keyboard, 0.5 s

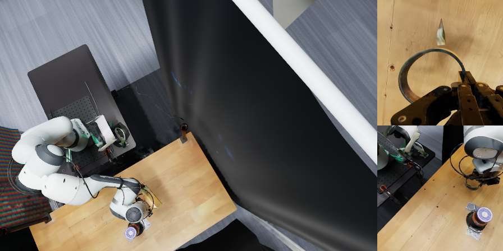R -255 1437 -173, -1 100 0, 68 1 -74, 4. Camera 1539, 0 98 22, 100 0 0

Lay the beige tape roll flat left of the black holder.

> d31 f6 s43 k1 q2 x4
